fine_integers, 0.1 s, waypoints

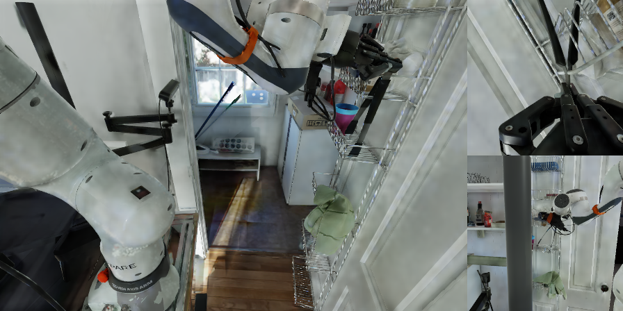R 586 193 518, 96 -10 -25, 22 83 51, 5. Camera 192 -282 592, 6 84 -53, 100 -6 0
58582,19346,51780,5915,17403,3166,483

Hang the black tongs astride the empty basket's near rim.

58141,18675,53224,5992,16952,3229,0
